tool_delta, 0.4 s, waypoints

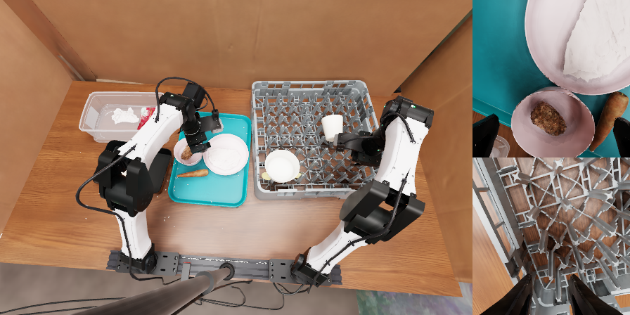R 388 682 289, -4 100 0, 26 1 97, 28. L -129 744 396, 13 99 10, 35 5 -94, 92. Camera 872, 0 92 40, 100 -1 0

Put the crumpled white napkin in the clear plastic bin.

R500500500500500500499 L552541525490498527501
